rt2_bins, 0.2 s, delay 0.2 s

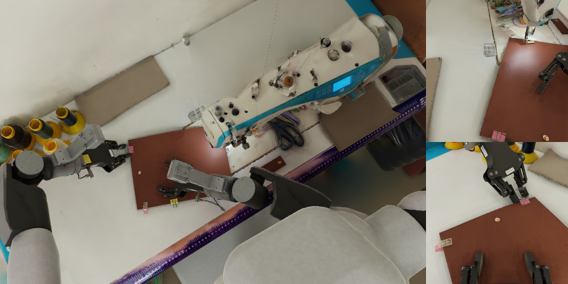R 354 85 16, 62 56 -55, 67 -74 -1, 60. L 475 150 12, -6 -74 -67, -100 9 0, 22. Camera 137 75 1082, 21 -13 -97, -52 -85 0

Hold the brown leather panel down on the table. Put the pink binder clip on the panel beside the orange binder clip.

0 128 128 128 128 128 128 37 128 128 128 128 127 128 255
